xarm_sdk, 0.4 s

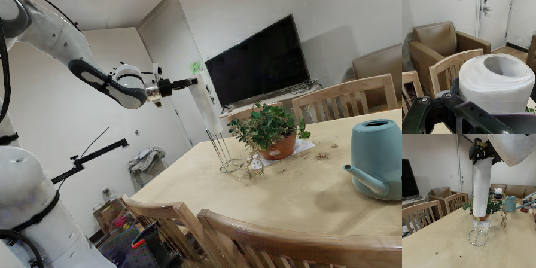R 662 206 448, 90 -37 -21, -38 -92 0, 80. Camera 159 -549 426, 47 85 -22, 75 -52 -40
arm.set_servo_cartesian([661.7, 205.8, 448.1, 178.7, -77.7, -21.1])
arm.set_gripper_position(805)

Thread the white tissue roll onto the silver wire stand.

arm.set_servo_cartesian([667.3, 211.0, 369.1, 180.0, -77.7, -22.5])
arm.set_gripper_position(398)
